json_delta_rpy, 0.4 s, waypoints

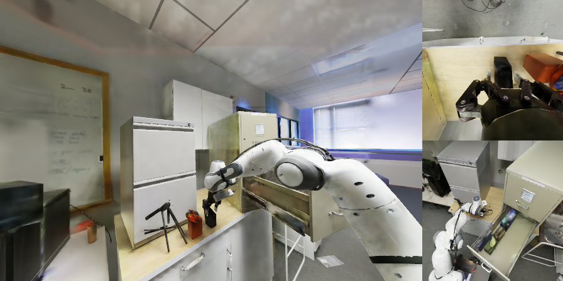R 740 37 78, 23 3 -97, -2 100 2, 64. Camera 49 521 540, 81 -59 2, -59 -81 -3

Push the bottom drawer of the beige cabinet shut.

{"arm": {"position": {"x": -80.9, "y": -5.7, "z": 117.5}, "rotation": {"roll": 3.4, "pitch": 2.5, "yaw": -5.9}, "grip": 0.76}}
